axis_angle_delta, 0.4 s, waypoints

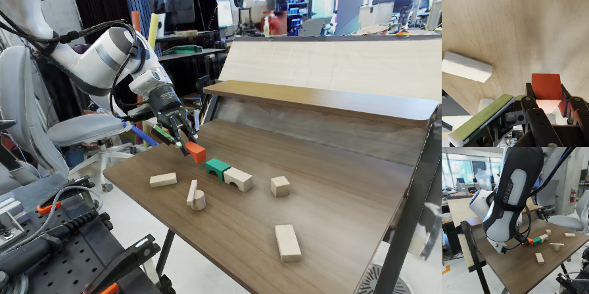R 589 99 50, -1 -64 -77, 100 -1 0, 30. Camera 283 -398 334, 57 69 -45, 74 -67 -10

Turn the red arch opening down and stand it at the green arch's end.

position: 1.2 -1.0 -1.9; rotation: -0.98 0.06 0.18 5.6; gripper: 0.0
